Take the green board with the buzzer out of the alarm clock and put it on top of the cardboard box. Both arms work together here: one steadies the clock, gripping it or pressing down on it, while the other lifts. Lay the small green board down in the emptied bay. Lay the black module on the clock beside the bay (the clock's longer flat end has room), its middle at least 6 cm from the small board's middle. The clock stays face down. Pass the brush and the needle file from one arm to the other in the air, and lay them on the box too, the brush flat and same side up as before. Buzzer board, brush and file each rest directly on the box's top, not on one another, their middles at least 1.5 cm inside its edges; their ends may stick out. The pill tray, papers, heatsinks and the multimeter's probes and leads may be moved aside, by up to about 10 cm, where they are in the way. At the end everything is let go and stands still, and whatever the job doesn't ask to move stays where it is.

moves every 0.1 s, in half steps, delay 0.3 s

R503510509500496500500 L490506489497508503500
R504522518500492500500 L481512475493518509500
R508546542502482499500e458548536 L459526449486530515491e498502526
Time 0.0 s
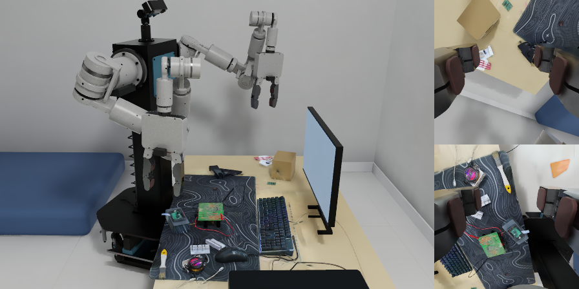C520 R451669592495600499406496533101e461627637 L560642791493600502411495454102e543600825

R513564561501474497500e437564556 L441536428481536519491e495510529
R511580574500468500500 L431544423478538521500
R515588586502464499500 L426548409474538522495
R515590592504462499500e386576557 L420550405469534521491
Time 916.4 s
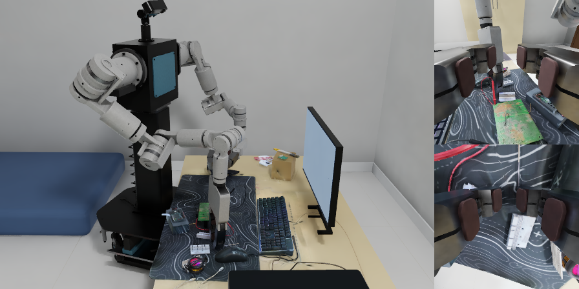C520 R499738610496599510524511404034e444643649 L499676663475508404403504526045e505649846

hold
hold
hold
hold
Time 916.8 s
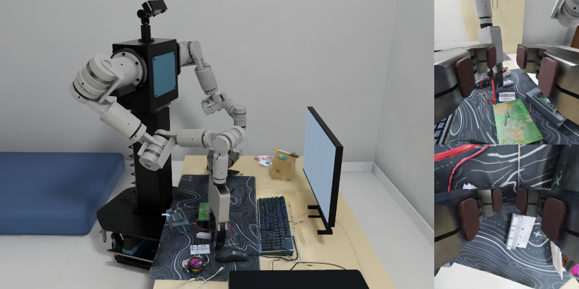C520 R499738610496599510524511404034e444643649 L499676663475508404403504526046e505649846

hold
hold
hold
hold
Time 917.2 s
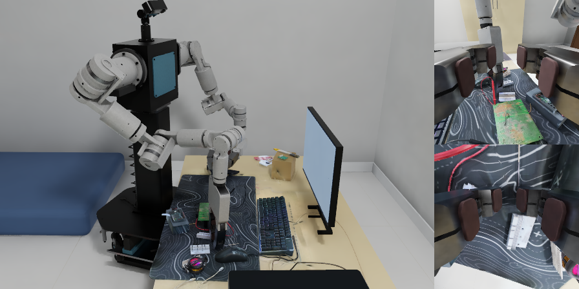C520 R499738610496599510524511404034e444643649 L499676663475508404403504526045e505649846

hold
hold
hold
hold
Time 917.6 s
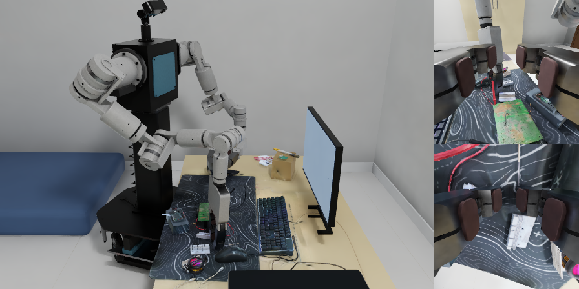C520 R499738610496599510524511404034e444643649 L499676663475508404403504526045e505649846

hold
hold
hold
hold
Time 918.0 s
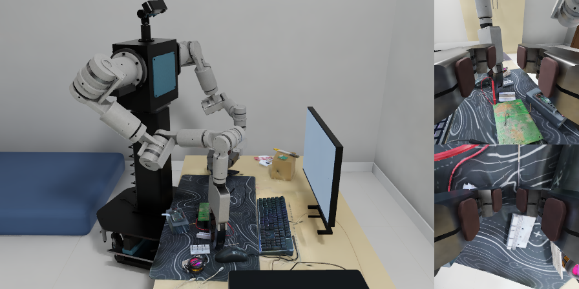C520 R499738610496599510524511404034e444643649 L499676663475508404403504526045e505649846

hold
hold
hold
hold
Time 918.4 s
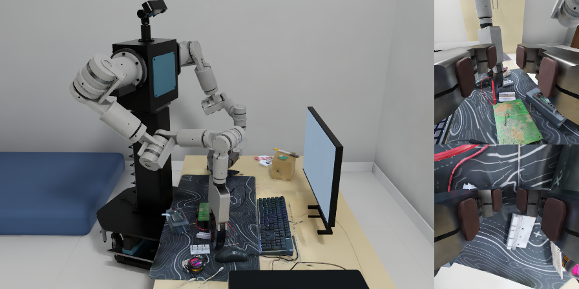C520 R499738610496599510524511404034e444643649 L499676663475508404403504526045e505649846

hold
hold
hold
hold
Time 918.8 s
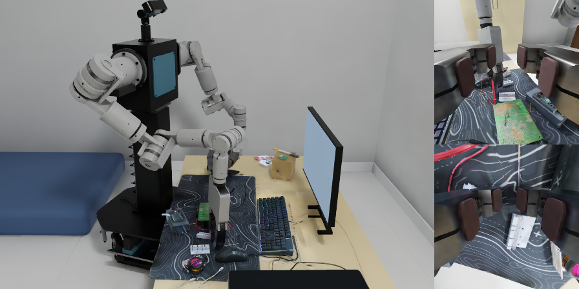C520 R499738610496599510524511404034e444643649 L499676663475508404403504526046e505649846

hold
hold
hold
hold
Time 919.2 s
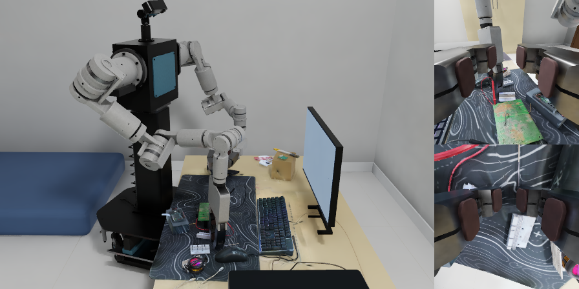C520 R499738610496599510524511404034e444643649 L499676663475508404403504526045e505649846

hold
hold
hold
hold
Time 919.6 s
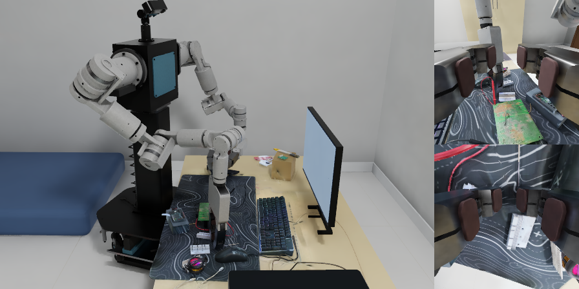C520 R499738610496599510524511404034e444643649 L499676663475508404403504526046e505649846

hold
hold
hold
hold
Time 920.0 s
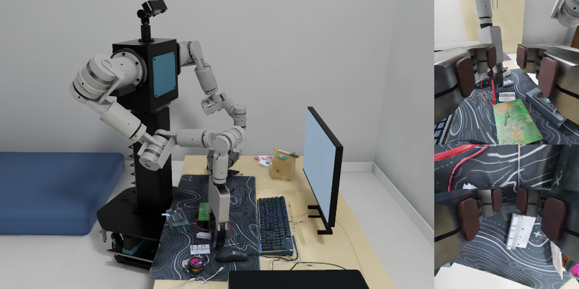C520 R499738610496599510524511404034e444643649 L499676663475508404403504526045e505649846

hold
hold
hold
hold
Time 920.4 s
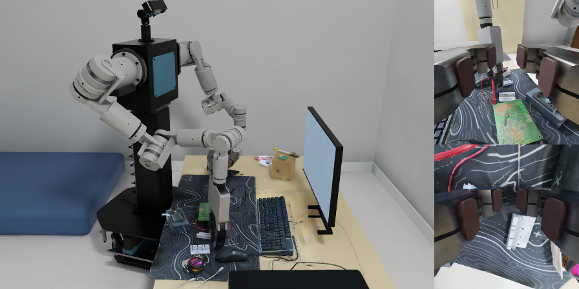C520 R499738610496599510524511404034e444643649 L499676663475508404403504526046e505649846

hold
hold
hold
hold
